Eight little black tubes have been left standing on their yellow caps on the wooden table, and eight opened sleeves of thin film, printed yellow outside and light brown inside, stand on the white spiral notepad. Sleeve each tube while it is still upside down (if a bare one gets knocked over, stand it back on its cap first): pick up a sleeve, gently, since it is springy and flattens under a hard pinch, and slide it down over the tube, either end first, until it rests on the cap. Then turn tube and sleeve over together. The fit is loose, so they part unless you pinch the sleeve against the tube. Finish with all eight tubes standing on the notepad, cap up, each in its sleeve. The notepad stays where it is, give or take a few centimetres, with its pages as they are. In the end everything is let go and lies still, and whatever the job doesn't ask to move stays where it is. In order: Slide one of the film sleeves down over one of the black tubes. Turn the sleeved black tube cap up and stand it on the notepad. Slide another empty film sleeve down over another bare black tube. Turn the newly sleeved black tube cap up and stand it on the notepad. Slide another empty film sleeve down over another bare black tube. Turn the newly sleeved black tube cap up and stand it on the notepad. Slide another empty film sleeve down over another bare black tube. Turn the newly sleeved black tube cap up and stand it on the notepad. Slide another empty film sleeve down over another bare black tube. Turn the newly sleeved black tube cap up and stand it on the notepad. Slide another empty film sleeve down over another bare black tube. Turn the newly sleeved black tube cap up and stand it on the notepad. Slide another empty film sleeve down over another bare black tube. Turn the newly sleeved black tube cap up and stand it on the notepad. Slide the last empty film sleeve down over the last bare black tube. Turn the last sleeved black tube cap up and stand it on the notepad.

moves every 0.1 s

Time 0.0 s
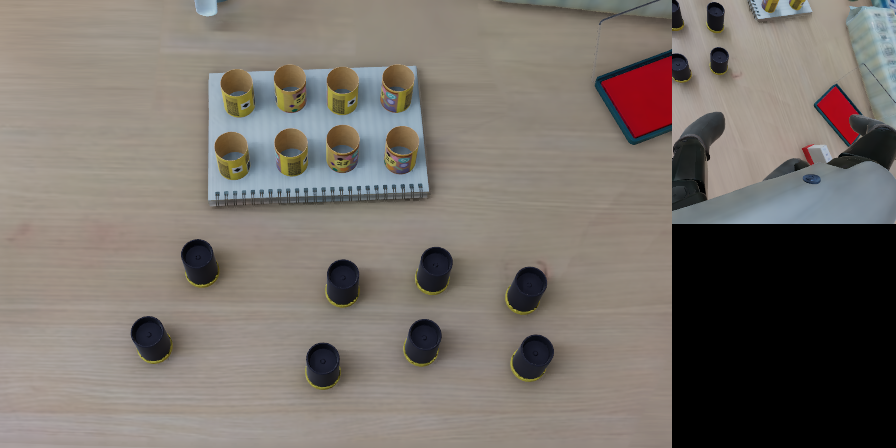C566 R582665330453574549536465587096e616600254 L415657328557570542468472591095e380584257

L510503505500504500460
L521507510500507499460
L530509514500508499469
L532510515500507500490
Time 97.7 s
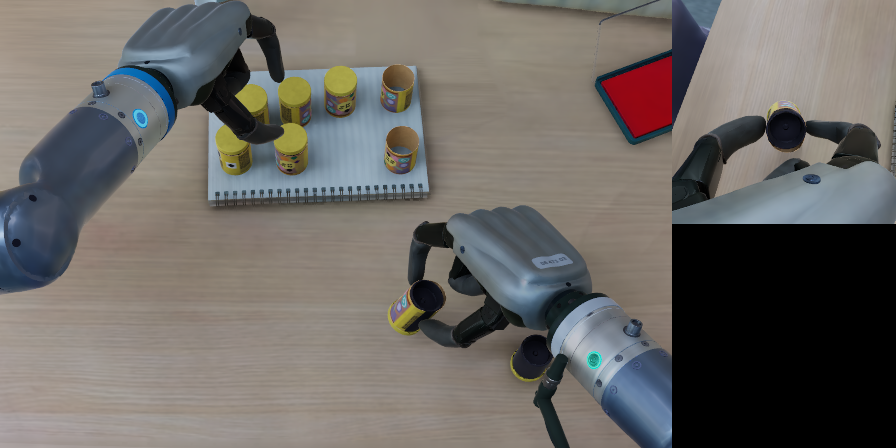C566 R519690320444582488479499598030e577609306 L488676359574567494501507600048e425586315

R492479509494508514500 L490488476498498487500
R490477513494508516500 L486490473498497486500
R489478513493508516500 L489490476498497485500
R488479514493507516500 L491490479498497485500
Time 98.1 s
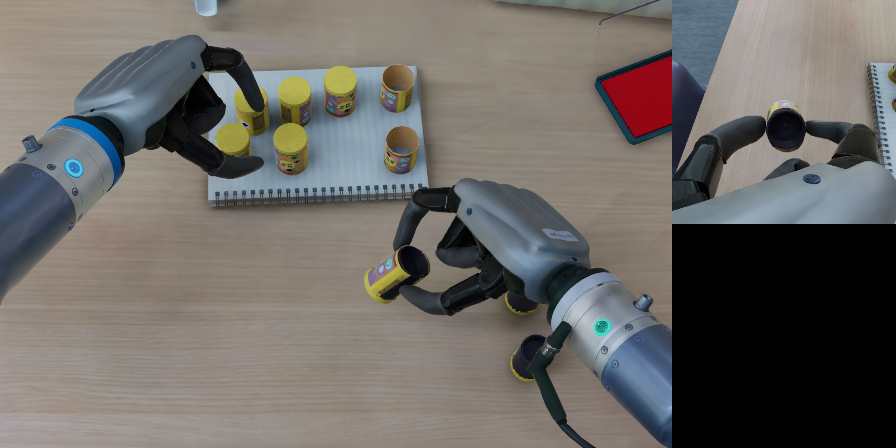C566 R514681325424564488491507599030e581606306 L484672348588548496499511599048e412591308

R487480515494507516500e511495497 L493492481498497486500
R487482515494507516500e510499495 L496492484498497486500
R487483516494507517500 L498493485497498485500e480516480
R488484515495506517500 L500494488498498485500e483517480
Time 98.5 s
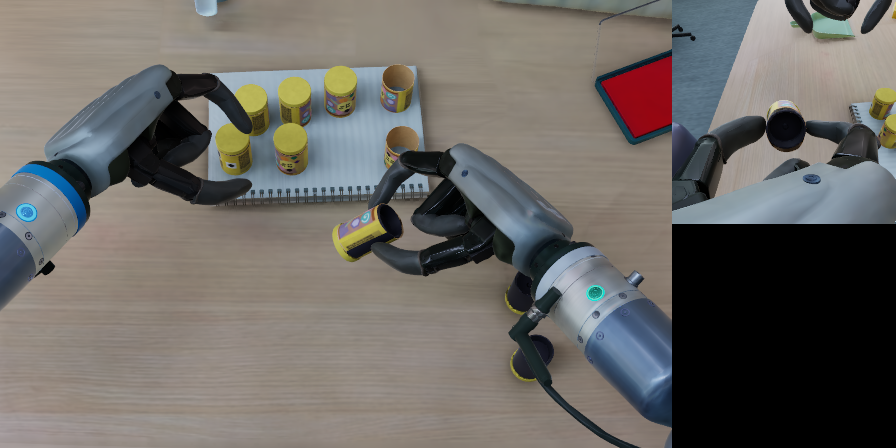C566 R508673330410542492498515599030e584605305 L482668342596527498497516599048e404597301

R489485514495506517500 L502495490498497486500
R489488511495505518500 L504495492498497485500
R490489510496505518500 L503496494498497485500
R494494505498503510500 L502499496499499492500
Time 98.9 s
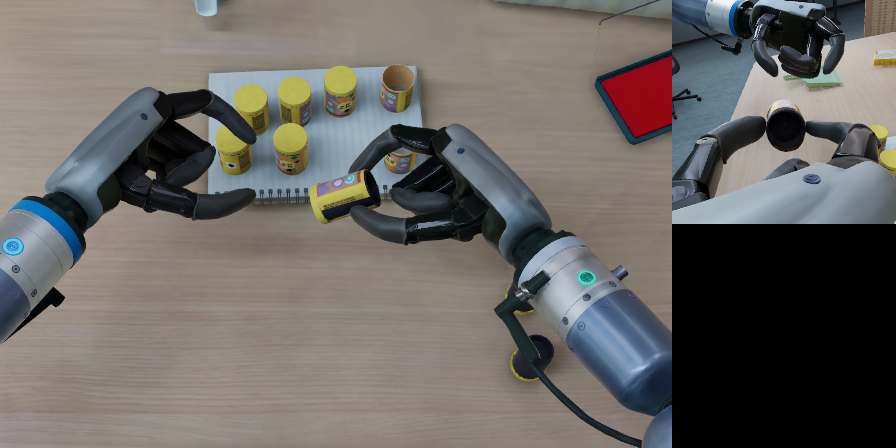C566 R505669334402520496501521598030e585608303 L483667339600508502497520598048e401603295

R495494505498503510500 L503499497499499492500
R495493506497504514500 L503497498498498489500
R496496504498503510500 L503499498499498492500
R496497503498503511500 L503499499499498491500
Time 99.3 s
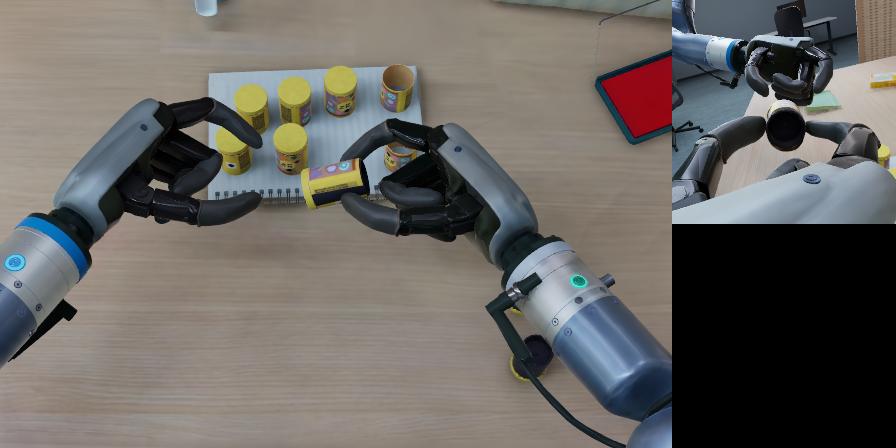C566 R503667336400502501501526597030e584613300 L485666338600494504497523597048e401608292

R496495504498505515500 L504498499498498488500
R497497502499503510500 L503499499499499492500
R498497502498504511500 L503498499499498491500
R498496504497506516500 L504498499498497487500
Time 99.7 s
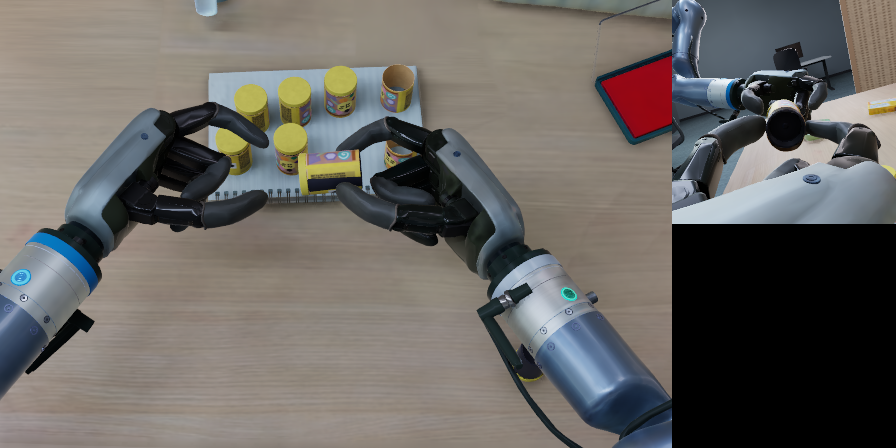C566 R502666337402483507502530595030e583619296 L486666337597479508498526597048e403613290

R498499501499504511500 L506499499498497485500
L506498500498497485500
R501498501 L503498500499498492500
hold
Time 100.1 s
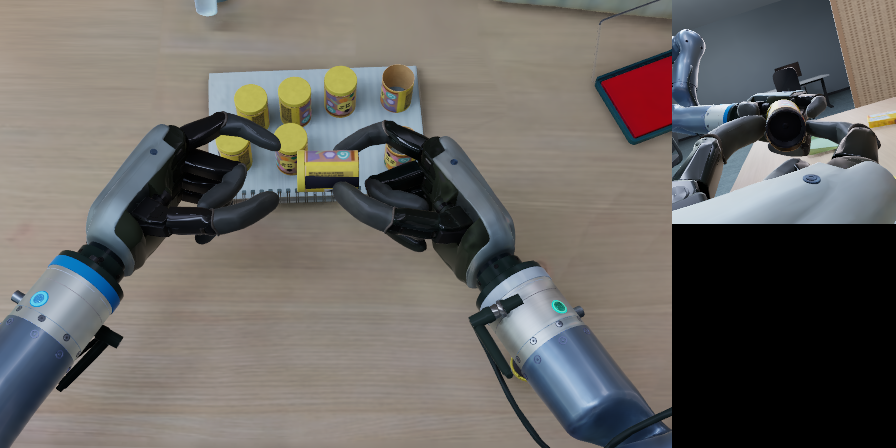C566 R501666337403478509502530595030e582622294 L488666337593464511500529596048e406620287

hold
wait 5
L508500500
L516500500500498500500
L520499499
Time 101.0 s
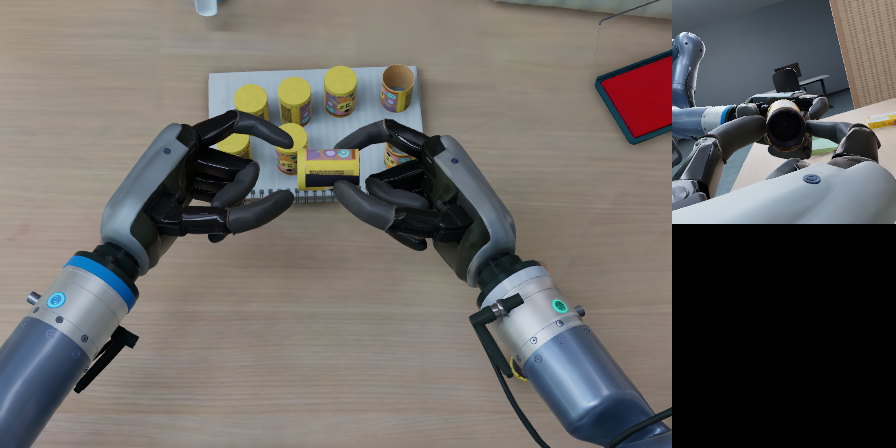C566 R502665337403477510502530595030e582622294 L492665337593465513498528596049e407621287

L518499500
L512500501
L508500500
L504501500500501500474
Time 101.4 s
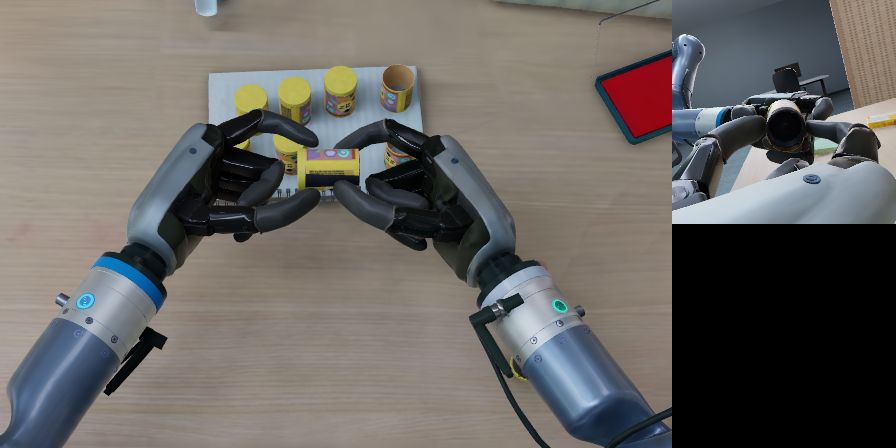C566 R502665337403477510502530595030e582622294 L496665337592464513497528596046e410623287

L502501499500501500474
L502501499500500500487
L502501499
R500500500500500500526 L502501499
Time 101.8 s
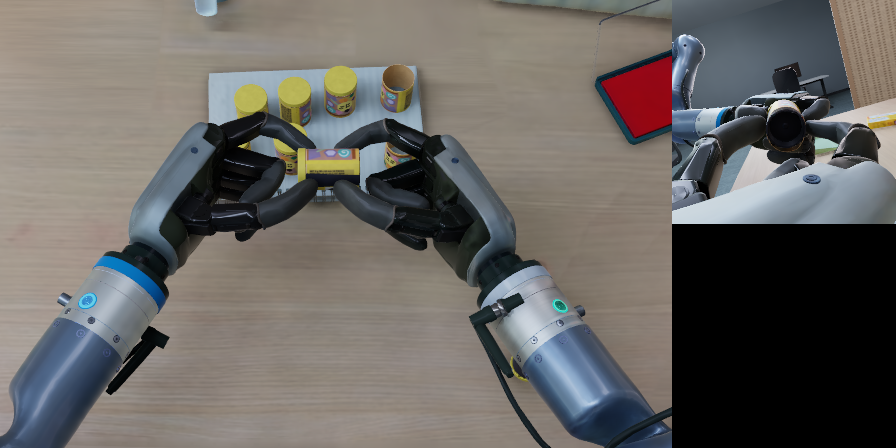C566 R502665337403477510502530595032e582622294 L496665337592464513497528596030e410623287

R500500500500500500526 L502501499
R500500500500500500513
R500500500500500500505
R503500500 L493500500
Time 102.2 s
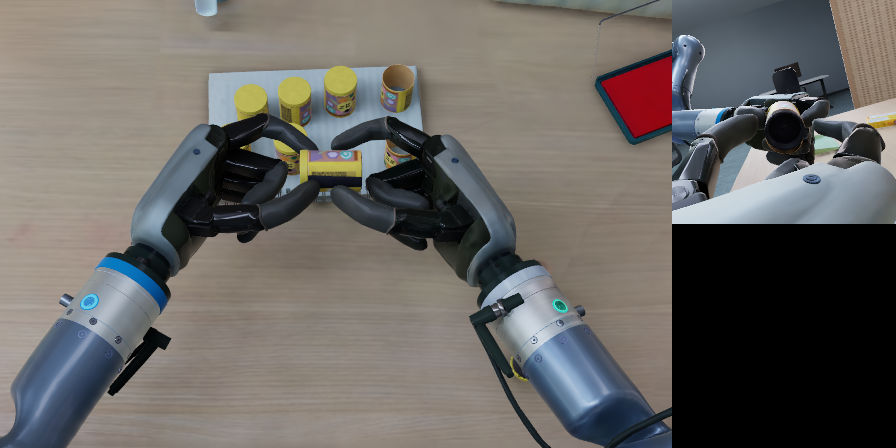C566 R502665338403477509502530595043e582622294 L496665337592464513498528596030e410623287

R506500500 L485500499
R510510509503498492500 L489510510502503507500
R512520519507496485500 L499519521505506514500
R514525525509496483500 L503520525506506517500
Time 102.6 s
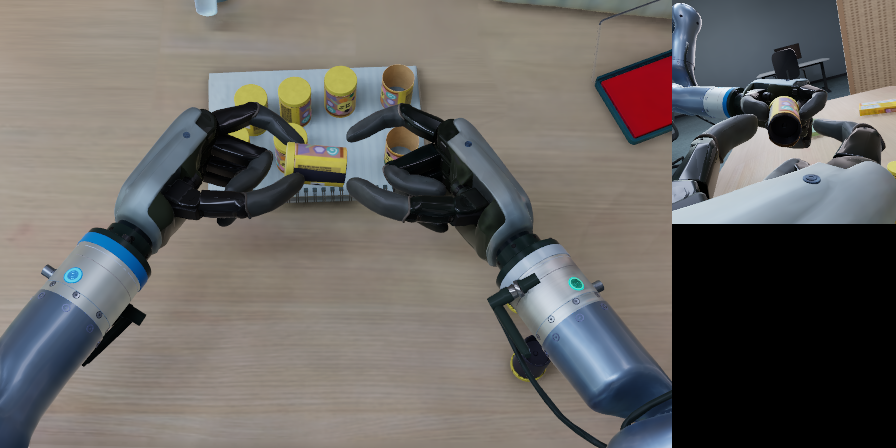C566 R505668341401486506502525597044e583620296 L493669341596473508499525597030e409620290

R514526525508495485500 L502518523506506516500
R510519517505497489500 L501512516504504510500
R509518517506496488500 L501512516504504511500
R510522521507495486500 L503516518505505515500
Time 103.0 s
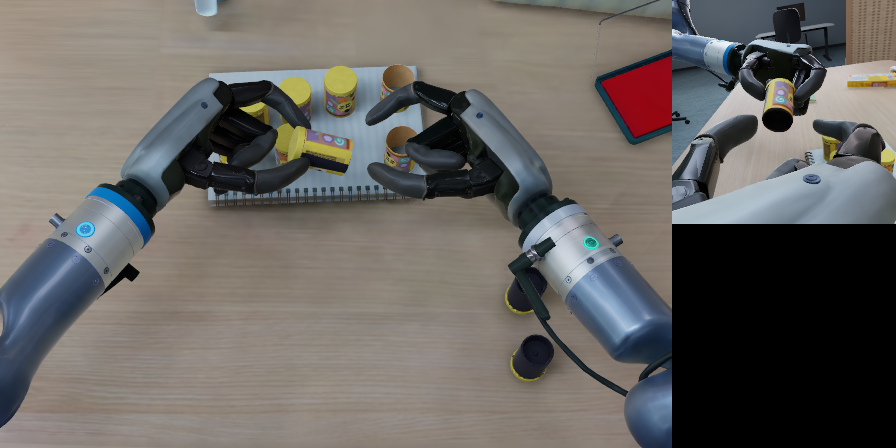C566 R510678351400507499500514599044e581619298 L494676349600494498503517598030e413617296

R508516516505497489500 L501509514504504510500
R506516513505496489500 L501508511504504510500
R509520517506494486500 L501512513505506515500
R511520520508494483500 L501511515506506517500
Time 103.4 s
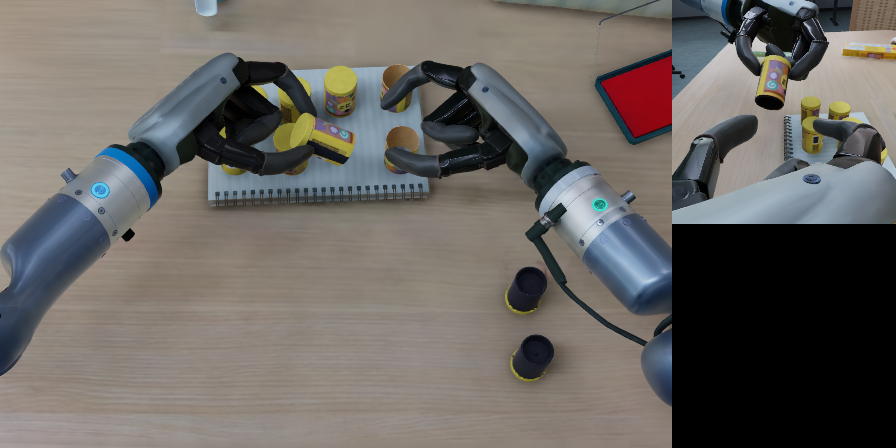C566 R514685358403525495496505600044e578618300 L495681354599514491508511599030e416613301

R508519516507494482500 L501510514506506517500
R506517512506493482500 L501509511505506516500
R506515511506493482500 L501507510506506516500
R505512509506494482500 L501506508506506517500
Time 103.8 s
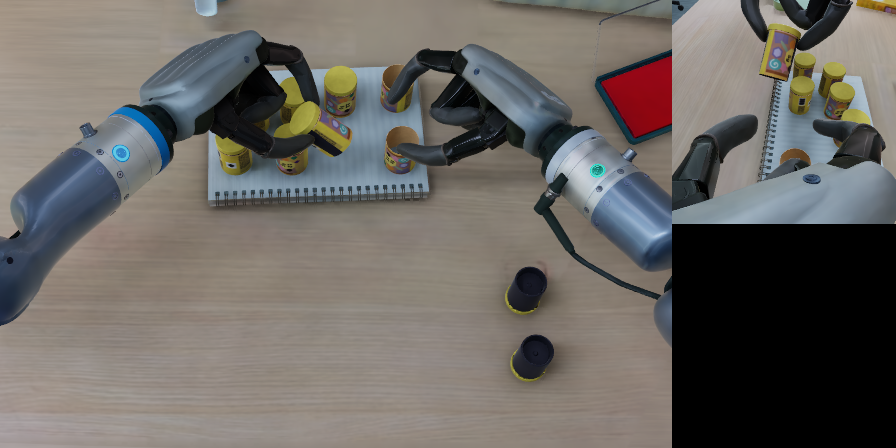C566 R516691362414550489487498599044e576616303 L495684359591539485515504599030e419607307

R504511507506494482500 L501506507505507517500
R503510505504495483500 L501505506505507516500
R503509504504495482500 L500504506506506516500
R502507503503495482500 L501503504505506516500
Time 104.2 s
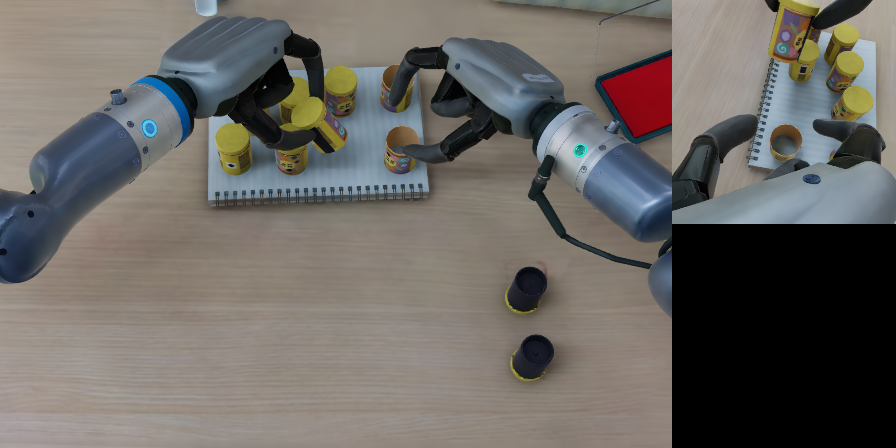C566 R517695364429569488479495598044e574610307 L496686361578559481523500597030e423601311

R501506503503496483500e498481510 L500503504505506517500
R501506502503496483500e497482509 L500503504506506517500
R500505501503497483500 L501503504505506516500
R500504501503497482500 L501503504505506516500
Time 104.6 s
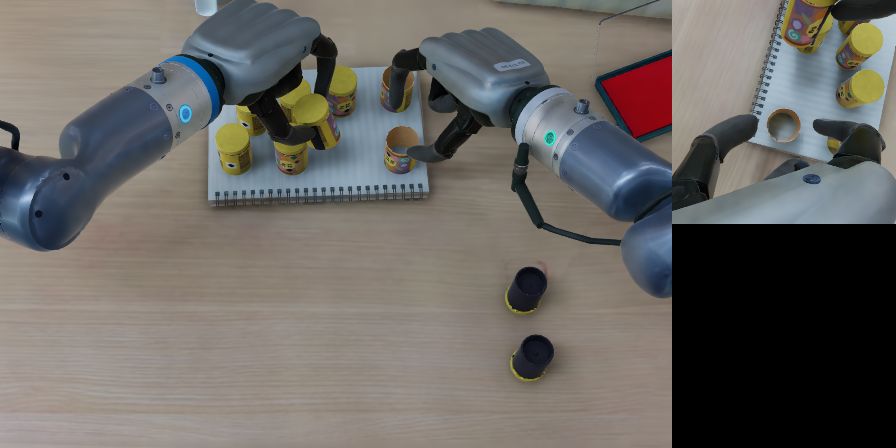C566 R518698365454588489470496595044e571602311 L496687363557580481534499594030e431593315

R499505500502497483500 L500503504506506517500
R499505500503498483500 L500503503506506517500
R500506499503498482500 L501502504506506516500e524488504
R498504499501499490500 L501501503503503509500e513494502
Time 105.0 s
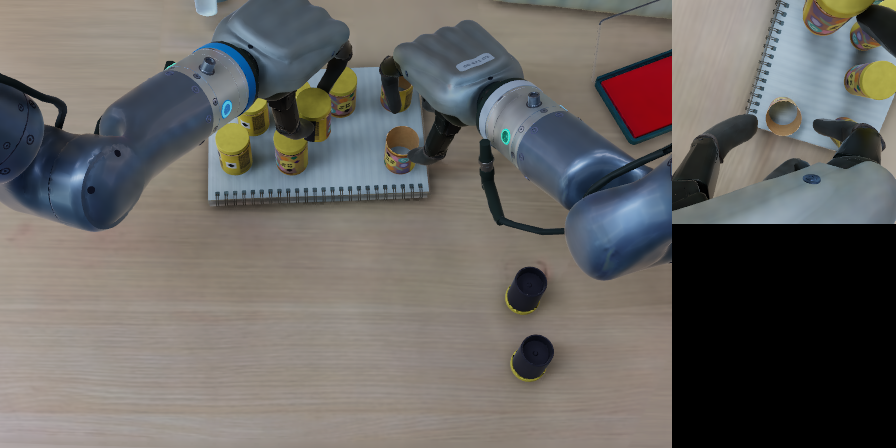C566 R517699366476597492466500594044e563597315 L496688365535592484543499590030e440587318

R498502499
R502502499
hold
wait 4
R500505500
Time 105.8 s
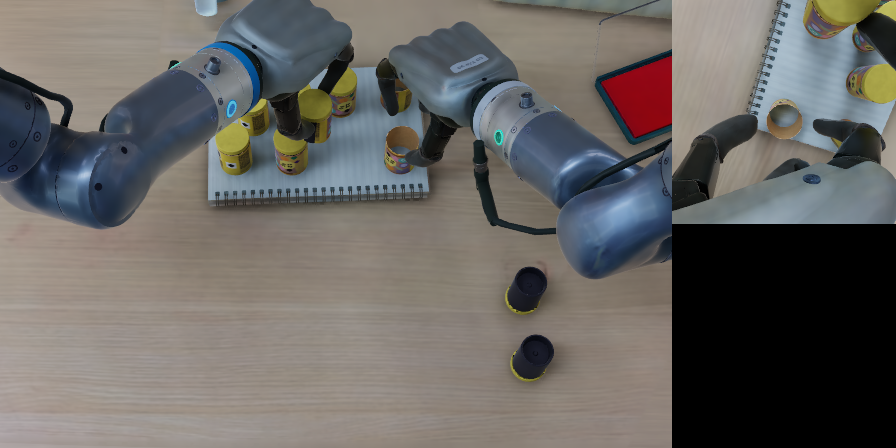C566 R517700366478597492466500594044e562597315 L496688365534593484543500590030e441587318

R499509500
R499512498
R499513499
R499510499
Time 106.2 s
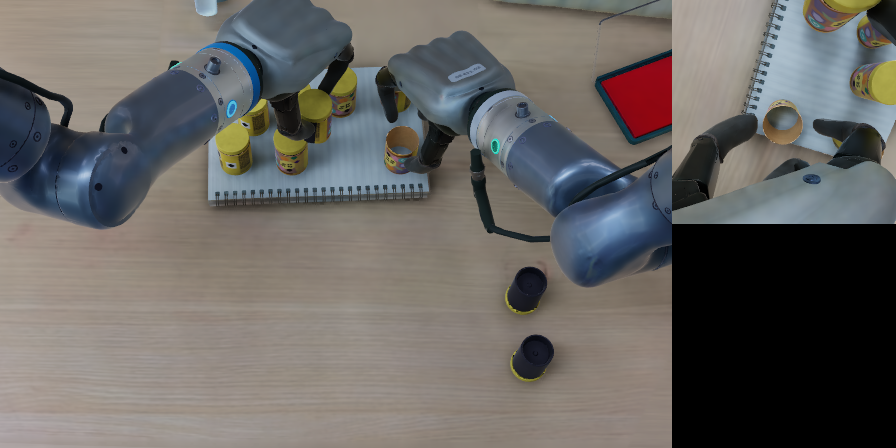C566 R517704366478597492466500594044e561600314 L496688365534593484543500590030e441587318

R499506499
R499503499500500500482
R500501499500500500482
R500501499500500500492
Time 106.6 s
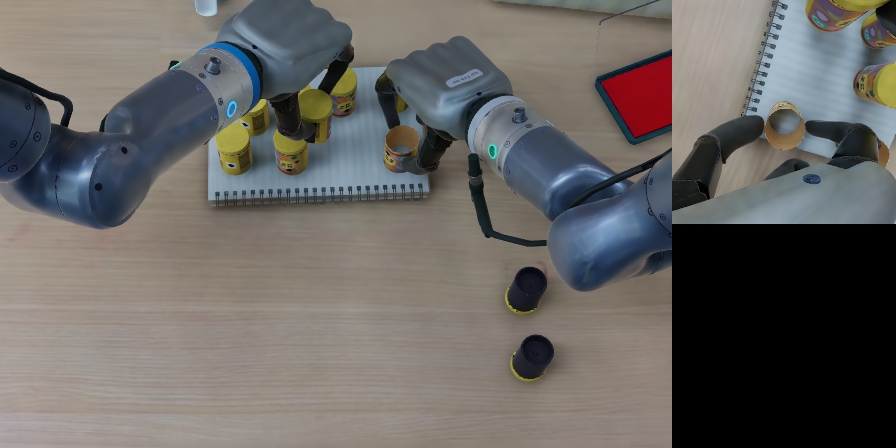C566 R517705365478597492466500594032e561601314 L496688365534593484543500590030e441587318

hold
R500496500
R499491500
R499478501
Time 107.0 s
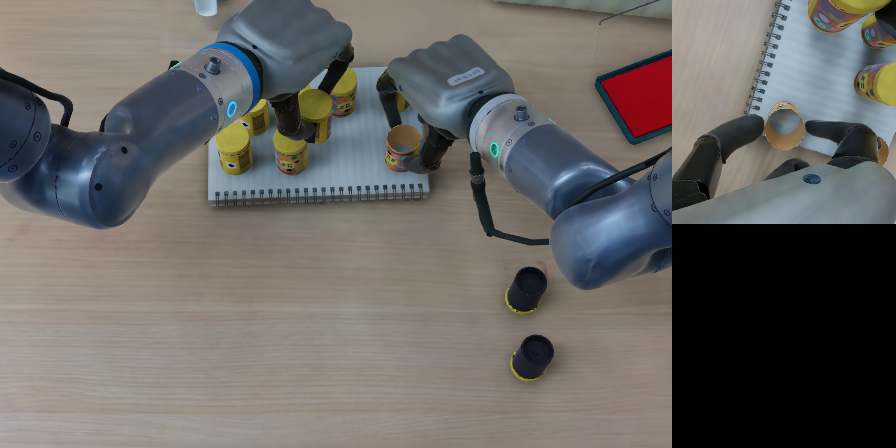C566 R517704365478597491466501594032e561600314 L496688365534593484543500590030e441587318

R499466501
R499473503
R505477495
R511476484500499500500
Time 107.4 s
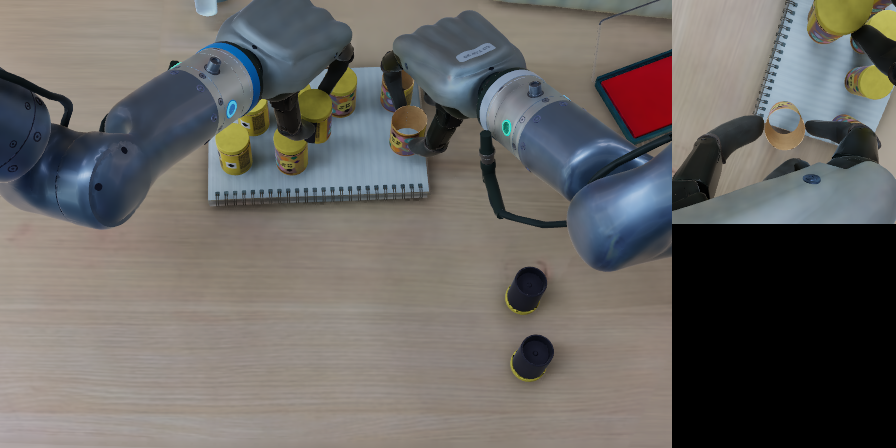C566 R518694364478597491466501594032e563590316 L496688365534593484543500590030e441587318

R510479488
R514490484
R519498476
R518501478499499500500
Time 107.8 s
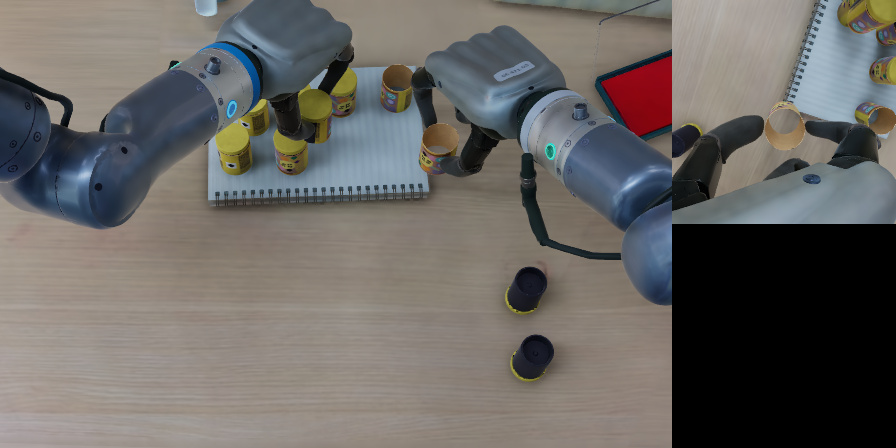C566 R525689356478597491465501594032e569586315 L496688365534593484543500590030e441587318

R517500479e520502495
R519499475
R515501481
R514500483500499501500
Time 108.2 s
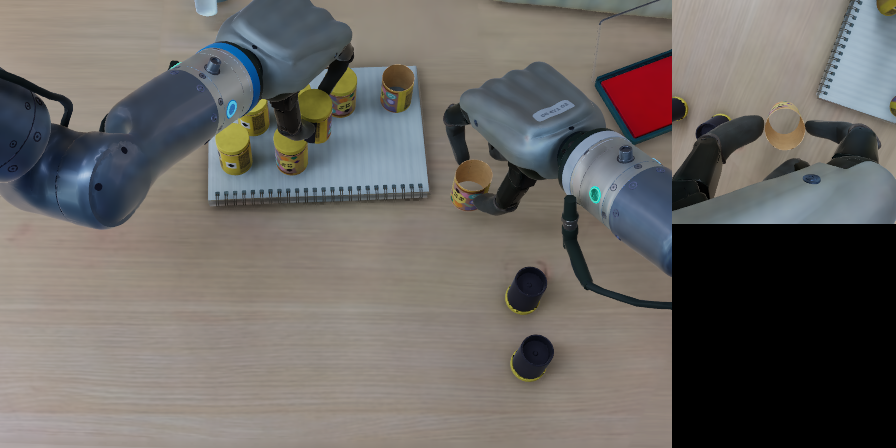C566 R531689347478597491464500593032e576587313 L496688365534593484543500590030e441587318

R517499479
R520502476
R516501479
R513500483500499500500
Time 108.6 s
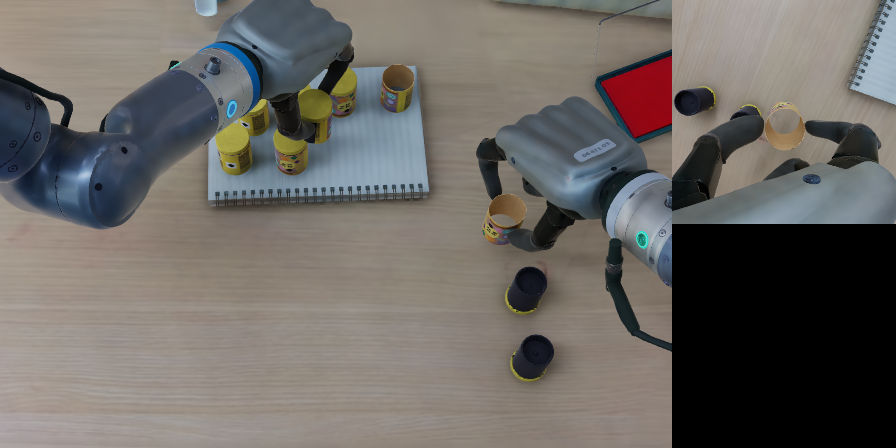C566 R538690339478597491463500593032e582589311 L496688365534593484543500590030e441587318

R512500485
R510500488500499500500
R509501489
R507501491500498500500
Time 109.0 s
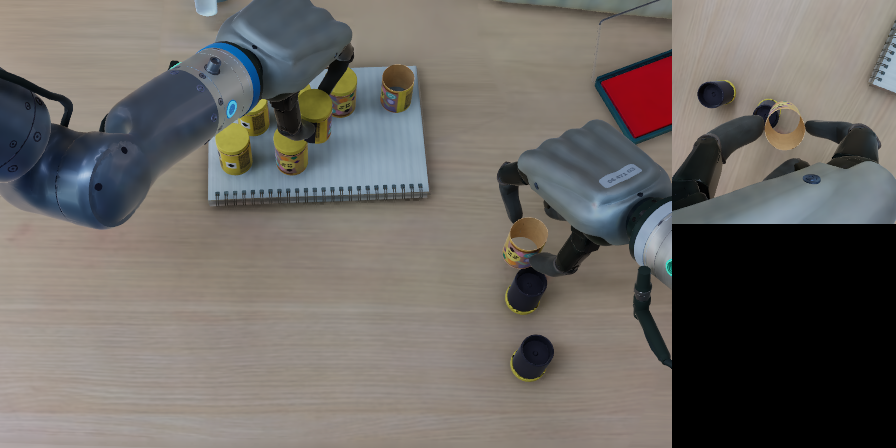C566 R542690334478597490462501592032e585590309 L496688365534593484543500590030e441587318

R506502492
R505503494 L502501500
R504503495 L505502501
R503504496501499500500 L506502501
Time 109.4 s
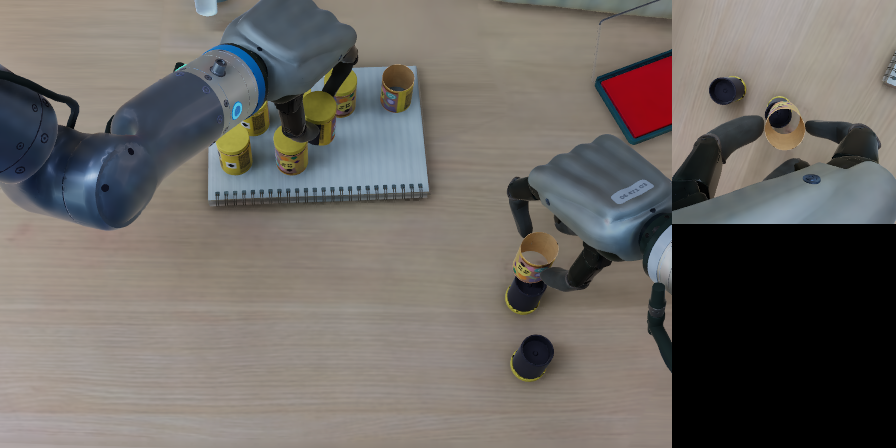C566 R544691332478597490461500592032e587591308 L498689365534593484543500590030e442588318

R503504497501498500500 L506501501
R502505497 L506501501
R501505497 L506501502
R500506498500499500500 L506502502
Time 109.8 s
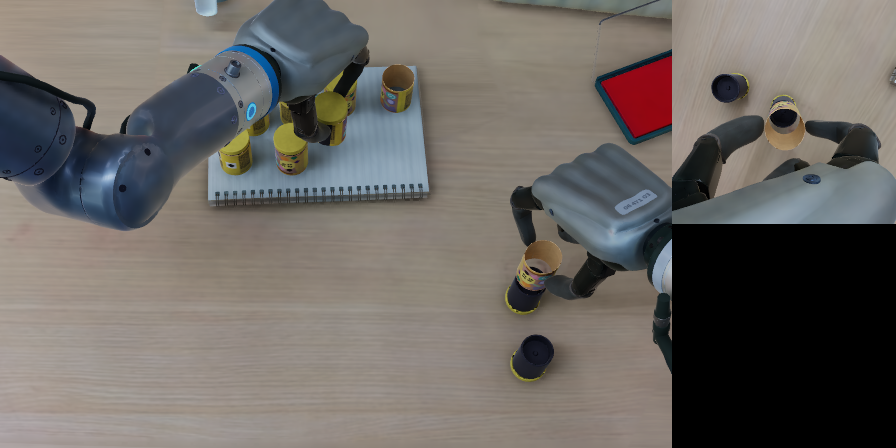C566 R545693331478597490459500591032e587593307 L500689365534593484543500590030e444588318

R500506499 L506502501
R500504499 L503501501
R500502499
hold
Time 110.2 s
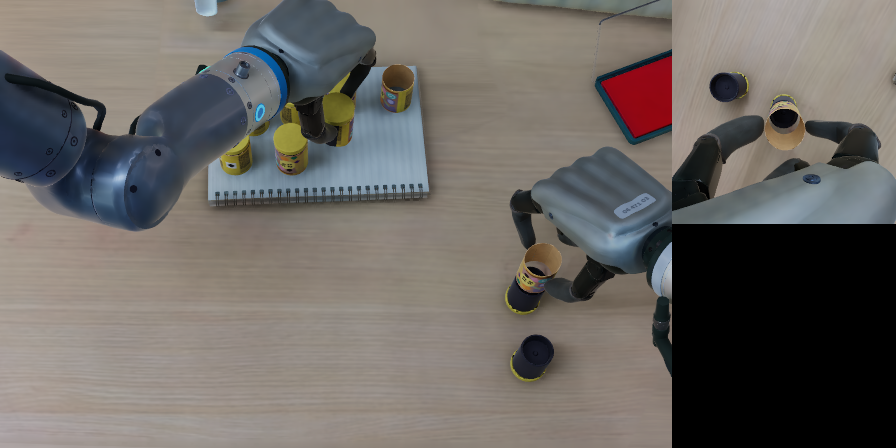C566 R545695331479597491459500591032e587594307 L501690365534593484543500590030e445590317

hold
hold
R499504498500499501500 L500506500501500499500
R499507498501499501500 L501512499503500498500
R500507499 L501523498
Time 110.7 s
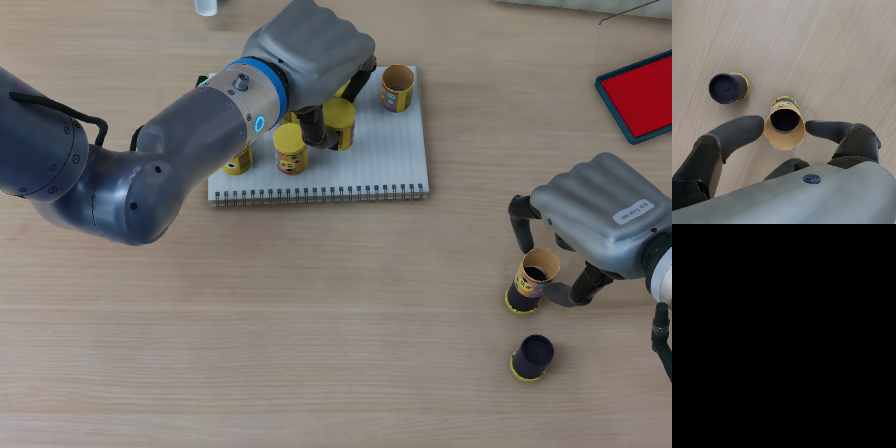C566 R545696330478597491458499591032e587596306 L502694365536592486543498590030e445594316

R499504500 L500529499
R499503500 L499526499
R500504500 L499521498
R500506501 L499513500
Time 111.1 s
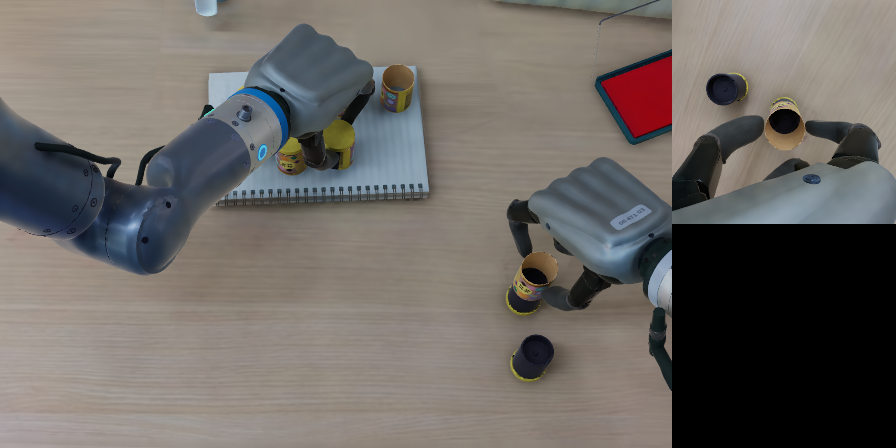C566 R545698330478597491458499591032e587598306 L502702365536592486542497590030e446603314

R500507501 L499508499
R499512500 L500503500
R499515500 L499503499
R499517499 L499502498499500500523
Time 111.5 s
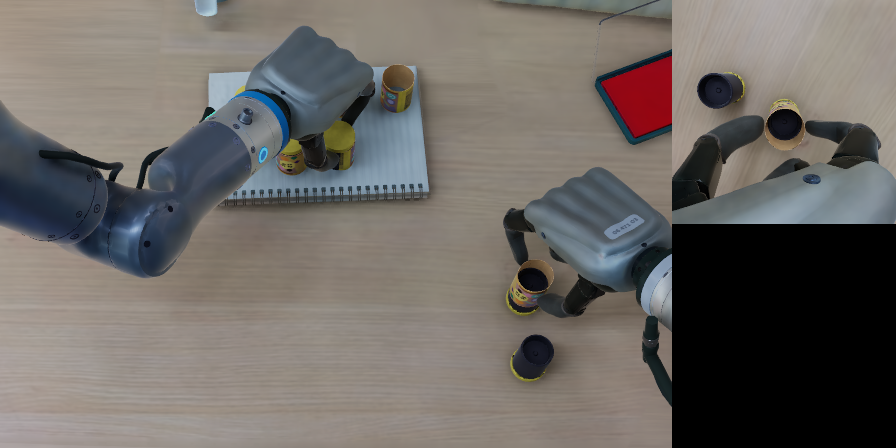C566 R545703330478597491458499591032e587602304 L502704365536592487543496590031e446604313

R500517500 L499502498499500501523
R500513501 L499501498499500501512
R499509501 L499500500500500500505
R499504500501500500494 L499496500
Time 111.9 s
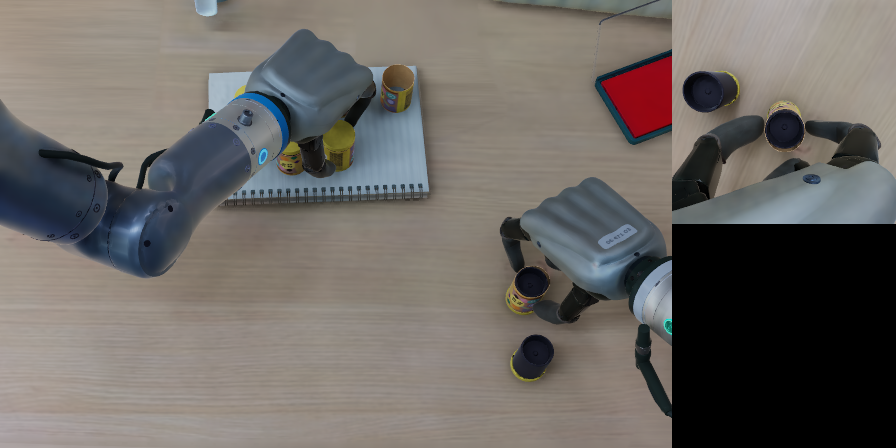C566 R545708330478597491458498591032e586606303 L502704365536592486543498590042e446603314

R499502499500500500494 L499493500
L500482501
L501475501
R500496500 L495468500498497494509
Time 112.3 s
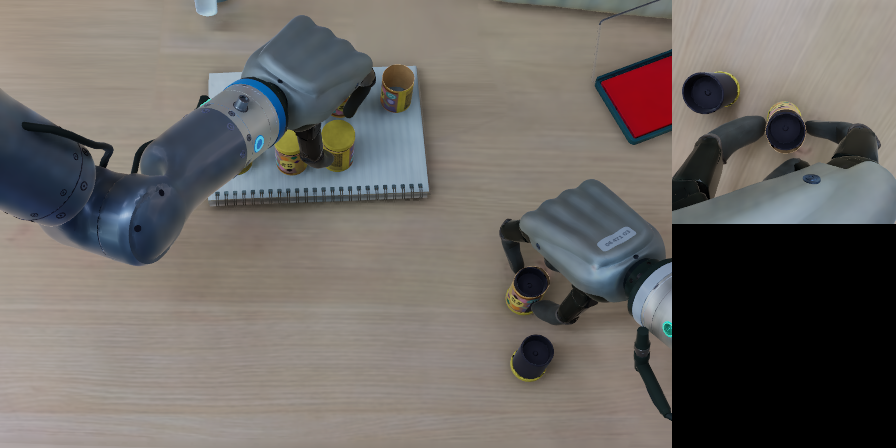C566 R545708330478597491458499591030e586606303 L501697364537592485542498591044e443598315

R500492500 L488466497496495488509
R500492501 L487473498497496489507
R497475502498503506500 L486474491496496488500
R494458502496505512500 L484470483494495485500
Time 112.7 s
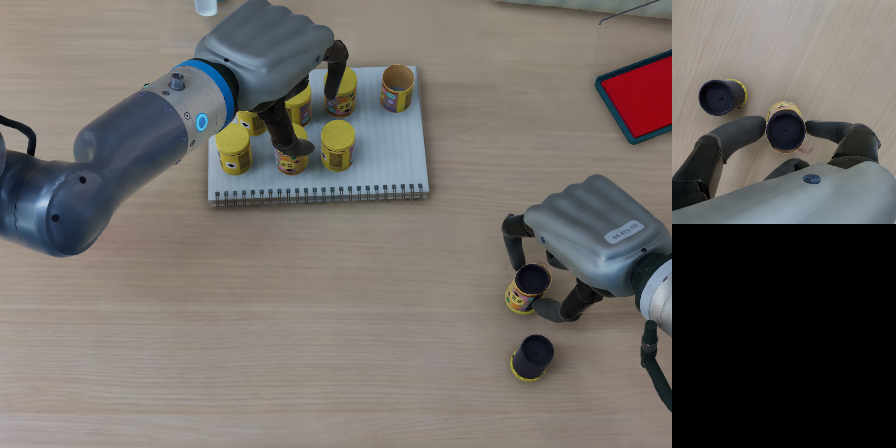C566 R544701329472595489460499592030e587602304 L495685361554582482536498593048e431591316

R489455506497505513500 L481473482494494485500
R485462506496505512500 L484478481495494486500
R486473504497504510500 L488485484497496489500e470502488
R483477505497503510500 L489486485497496489500e470504486
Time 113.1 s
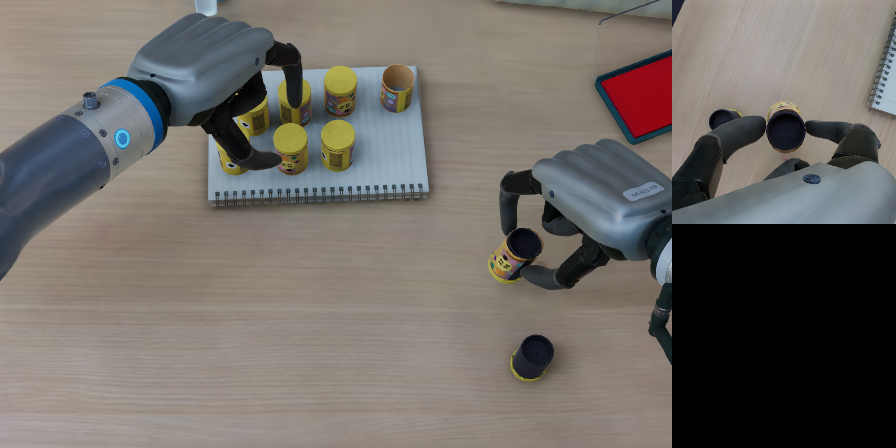C566 R538688331456589486467498594030e590592305 L489678353569569481528498596048e417589311

R476476505496504512500 L488485481495495486500
R481481505497503508500 L490489485496496489500
R479485504496504509500 L491490488497496489500
R473483506495505513500e501500499 L492488485495495486500
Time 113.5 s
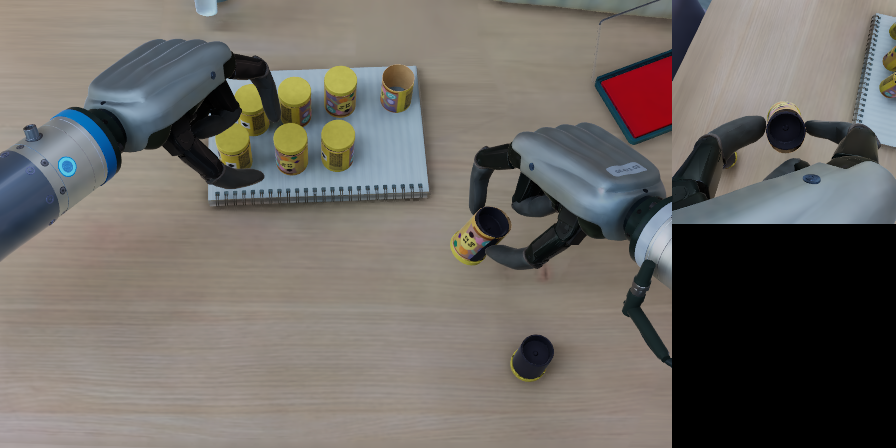C566 R529680333442580484473500596030e589590306 L485673347582554482521501598048e408592305

R480488504498503509500e502501498 L493493489497496491500
R481489503497503509500 L495493491497496490500
R475486504495505513500 L497490489495495485500
R472484505495506515500 L496491488494494484500
